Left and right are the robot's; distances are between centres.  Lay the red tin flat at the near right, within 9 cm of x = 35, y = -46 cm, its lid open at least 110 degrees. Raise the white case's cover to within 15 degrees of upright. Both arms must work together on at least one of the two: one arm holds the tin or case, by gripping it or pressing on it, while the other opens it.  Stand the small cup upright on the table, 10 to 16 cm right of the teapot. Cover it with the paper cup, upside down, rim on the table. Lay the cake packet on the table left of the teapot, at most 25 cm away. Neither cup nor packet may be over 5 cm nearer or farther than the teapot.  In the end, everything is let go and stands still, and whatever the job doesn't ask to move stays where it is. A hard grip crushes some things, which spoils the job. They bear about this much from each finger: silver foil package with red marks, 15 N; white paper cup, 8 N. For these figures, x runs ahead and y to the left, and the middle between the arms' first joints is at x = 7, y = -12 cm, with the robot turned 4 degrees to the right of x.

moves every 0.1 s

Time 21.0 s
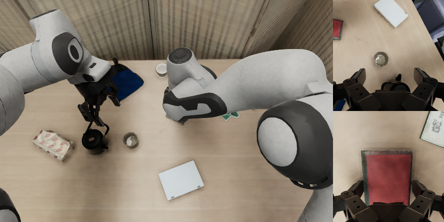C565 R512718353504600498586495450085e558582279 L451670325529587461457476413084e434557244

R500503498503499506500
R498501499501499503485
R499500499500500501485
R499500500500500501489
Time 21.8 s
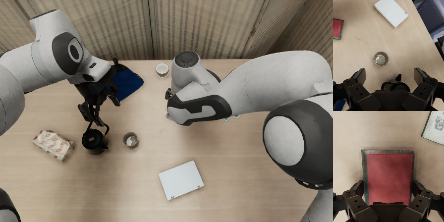C565 R512719353500600500587500450081e560581278 L451670325529587461457476413084e434557244

hold
hold
R500480501
R500460500
R501465499
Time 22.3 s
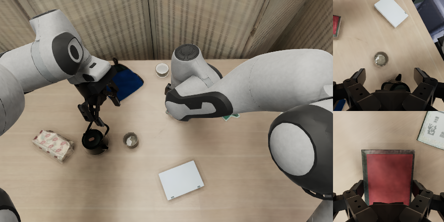C565 R512709354501600501587500450081e560577275 L451670325529587461457476413084e434557244

R501488496
R500510497
R501506501
R501497502
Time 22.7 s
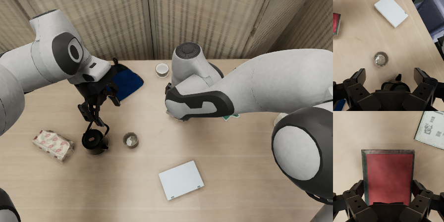C565 R512709353500600500587500450081e560576273 L451670325529587461457476413084e434557244

R500497500
hold
hold
hold
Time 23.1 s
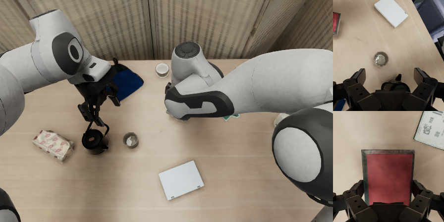C565 R512709353501600500587500450081e561575272 L451670325529587461457476413084e434557244

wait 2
R512496492
R524491485
R533487479
R519491486
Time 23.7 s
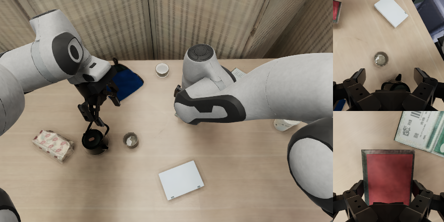C565 R522706347501600500587499450081e563570266 L451670325529587461457476413084e434557244

R515495486
R520495484
R532492480
R521493487
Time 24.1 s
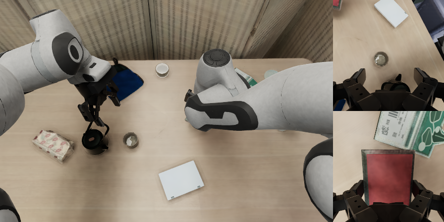C565 R531704341501600500587499450081e564566259 L451670325529587461457476413084e434557244

R515498487
R520499484
R533498479
R521498486
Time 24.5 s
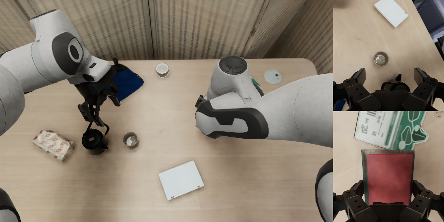C565 R540703336501600500587499450081e565563254 L451670325529587461457476413084e434557244

R515499487
R520499485
R534499479
R521499486
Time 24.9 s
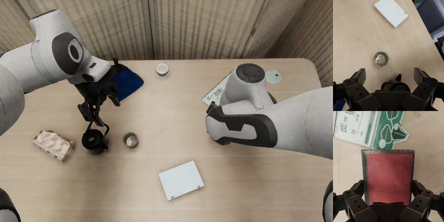C565 R550703328501600500587499450081e564560248 L451670325529587461457476413084e434557244

R515499487
R520499486
R534499479
R522500486
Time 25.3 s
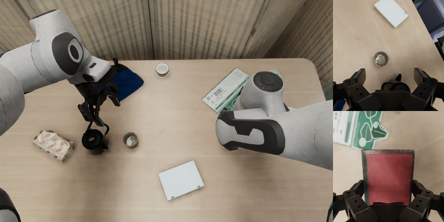C565 R559703323501600500587499450081e563558243 L451670325529587461457476413084e434557244

R516499488
R520499486
R533499479
R522500486
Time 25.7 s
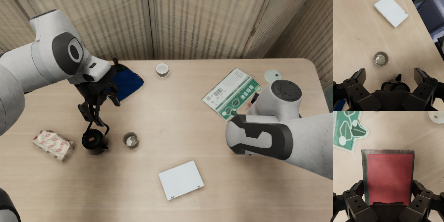C565 R569703316501600500587499450081e562556238 L451670325529587461457476413084e434557244

R517499488
R521499485
R532499478500501500490
R521500486
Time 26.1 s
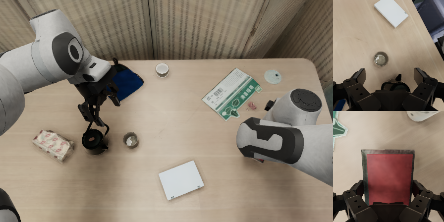C565 R579703309501600500586500449081e561555235 L451670325529587461457476413084e434557244

R517499489
R522499486
R533499478
R521500486
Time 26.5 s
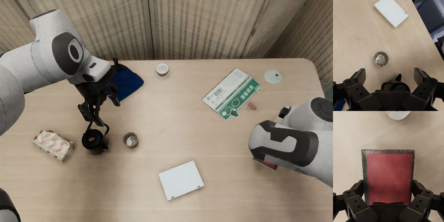C565 R589703303500600500586500449081e561555233 L451670325529587461457476413084e434557244

R512511491
R512522491
R514522490
R509520497
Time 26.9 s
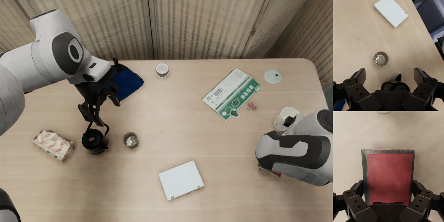C565 R593710299500600500586500449081e569557238 L451670325529587461457476413084e434557244

R499518503
R497519502
R501516499
R503506501
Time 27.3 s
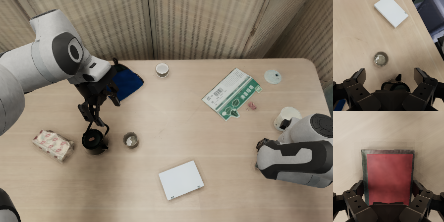C565 R593717299500600500586500449081e576560243 L451670325529587461457476413084e434557244

R499503501
R499502501
R501502500
R501501501500500500514
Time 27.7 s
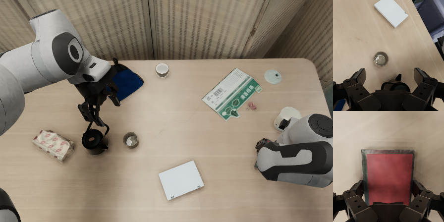C565 R593718299500600500586500449081e576560244 L451670325529587461457476413084e434557244

hold
hold
hold
hold
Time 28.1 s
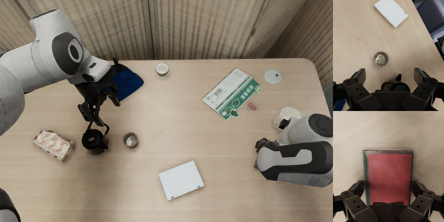C565 R593718300500600500586500449085e576560244 L451670325529587461457476413084e434557244

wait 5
R500493500
R500486500
R500467499
R499454498
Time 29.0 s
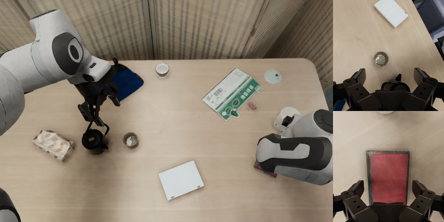C565 R593709300500600500586500449085e570557239 L451670325529587461457476413084e434557244

R499467498
R498489499
R500508498
R502504499
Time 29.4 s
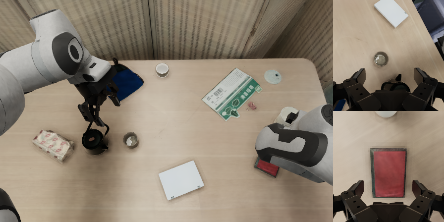C565 R593704300500600500586500449085e562555233 L451670325529587461457476413084e434557244

R501498500
hold
hold
hold
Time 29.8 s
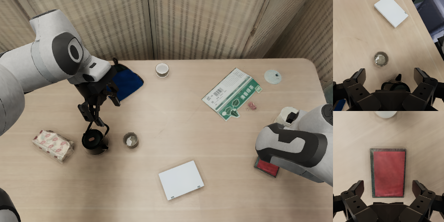C565 R593704300500600500586500449085e561555232 L451670325529587461457476413084e434557245

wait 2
R503494505 L515500502499499497500
R505489509500498500500 L530499503499498494500
R507485512 L540499504498498493500
R504491507 L523499503499499496500
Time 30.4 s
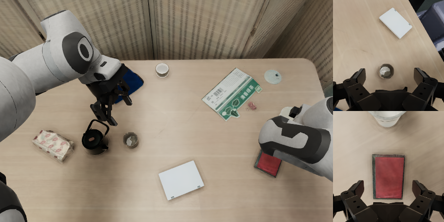C565 R595700303500600500587500451085e560555231 L462670325536585461457477413084e435557246

R505494508499498501500 L521499504499498495500
R506493512 L528498504498497494500
R509490518500498500500 L539498504498498493500
R506494511 L525499503498499496500
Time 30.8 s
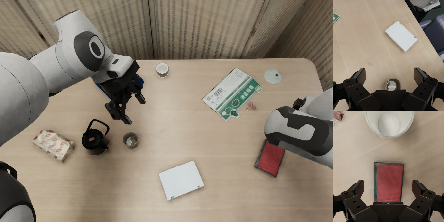C565 R597697308500600501588500453085e562555232 L474669326543581460458479412084e437558248

R506498510499498500500 L521499503499498495500
R509497514499497500500 L526498503498497494500
R513494522500496500500 L539498504498498493500
R509497513 L525500504499499496500
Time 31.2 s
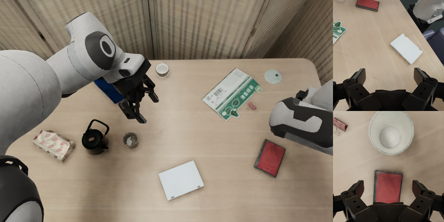C565 R601695314500600501590500457085e565556235 L486668327550577459459480411084e438559251

R507498511499498500500 L522499504499498496500
R508496514499497500500 L526498503498497494500
R512494522499497500500 L539498504498498492500
R508497513 L525500504499499496500
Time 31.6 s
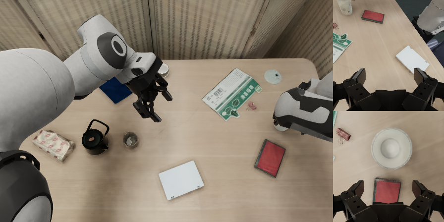C565 R604693321500600500592500461085e569557237 L497668327557572459460481411084e440560254

R507498511499498500500 L522499504499498496500
R509496514500497500500 L527497503498497494500
R512494521500496500500 L539498504498498492500
R508498513 L525501504499499496500
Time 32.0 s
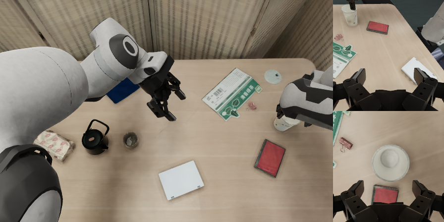C565 R608691327500600501594501465085e572558240 L509667328563566459461482410084e442562257

R507498511499498500500 L522499505499498496500
R508495515499497500500 L527496504498497494500
R512494520499497500500 L536497503498498493500
R509497513 L525501503499499496500
